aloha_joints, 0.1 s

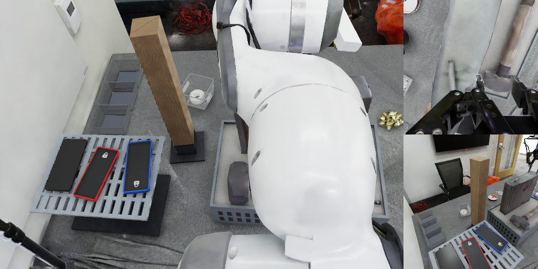R joints 22 -5 -23 -111 0 109 -106, 548 -10 421, 4 4 -100, -97 -23 -5, 38. Camera -10 4 1066, 55 21 -81, 13 -98 -16
[0.392, -0.091, -0.406, -1.932, -0.003, 1.897, -1.849, 0.44]

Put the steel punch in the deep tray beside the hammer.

[0.408, 0.138, -0.385, -1.690, 0.045, 1.818, -1.820, 0.43]
